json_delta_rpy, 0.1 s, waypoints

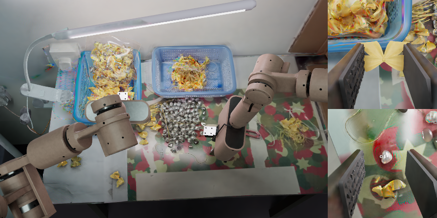R 421 -145 46, 3 14 -99, 98 -20 0, 37. L 486 118 116, 38 -1 -92, 0 -100 0, 33. Camera 59 12 958, 47 0 -88, -1 -100 0

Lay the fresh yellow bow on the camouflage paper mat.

{"right": {"position": {"x": 0.3, "y": 0.0, "z": 0.3}, "rotation": {"roll": 0.1, "pitch": -0.1, "yaw": -0.5}, "grip": 0.43}, "left": {"position": {"x": -47.8, "y": -26.0, "z": -16.7}, "rotation": {"roll": -0.1, "pitch": 0.3, "yaw": -8.6}, "grip": 0.34}}
